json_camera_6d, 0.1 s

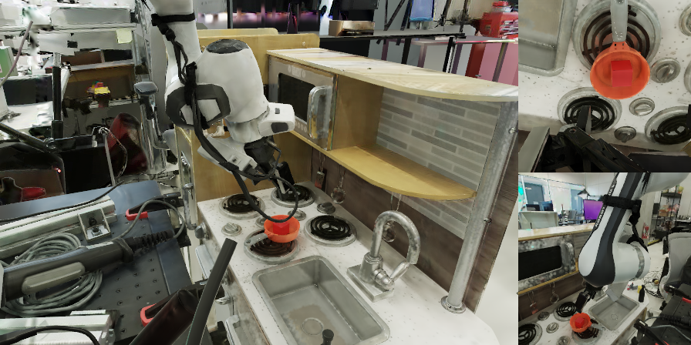R 26 42 818, 24 74 63, -66 -35 66, 88. Camera 534, 0 -91 -42
{"arm": {"position": [0.026, 0.042, 0.818], "rotation": [-0.712, 0.571, -0.409, -0.662, -0.350, 0.663], "gripper": 0.088}}

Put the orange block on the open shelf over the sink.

{"arm": {"position": [0.033, 0.076, 0.834], "rotation": [-0.719, 0.585, -0.375, -0.634, -0.331, 0.699], "gripper": 0.088}}
